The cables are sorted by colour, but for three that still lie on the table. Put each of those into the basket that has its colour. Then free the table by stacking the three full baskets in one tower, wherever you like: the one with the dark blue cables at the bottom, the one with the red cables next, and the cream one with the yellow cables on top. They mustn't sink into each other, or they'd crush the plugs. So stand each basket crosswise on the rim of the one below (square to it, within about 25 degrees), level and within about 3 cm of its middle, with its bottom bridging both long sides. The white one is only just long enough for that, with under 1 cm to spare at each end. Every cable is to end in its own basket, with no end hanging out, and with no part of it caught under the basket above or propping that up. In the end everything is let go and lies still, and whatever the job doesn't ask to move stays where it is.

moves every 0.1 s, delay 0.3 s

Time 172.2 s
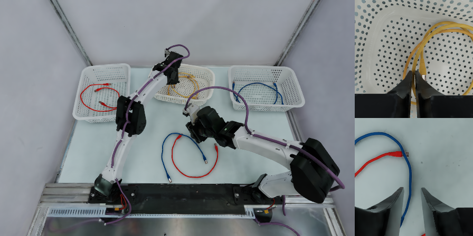C559 R514693345450572548569500573028 L488699425496573568600502503004

L495510504501497499497
L494511502500497500517
L494512501500497500517
L494511500499497501515
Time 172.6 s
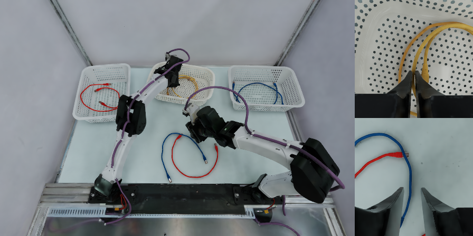C559 R514693345450572548569499573028 L489702426497572569600501503004

L495507500
L497502501
L498502500
L499502500
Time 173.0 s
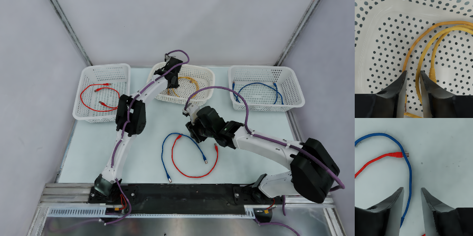C559 R514693345450572548569499573028 L488704426495572569600501505020

L499487500503500499500
L499472500506500498500
L500469500507500497500
R501502499 L498452501511501495500
